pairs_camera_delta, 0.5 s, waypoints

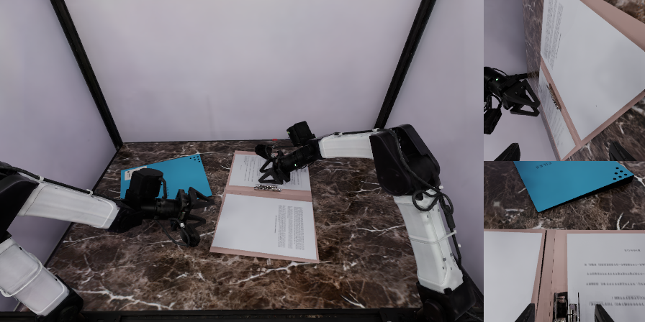R 73 49 858, -78 41 47, 13 -63 76, 49. L -103 146 711, 86 15 49, -40 80 45, 72. Camera 657, -2 -77 -64

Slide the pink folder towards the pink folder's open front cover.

R: position x=+0 y=+0 z=+0 grip=+1 | L: position x=-5 y=+7 z=+12 rotation rx=-1.3 ry=-2.2 rz=+0.1 grip=-1
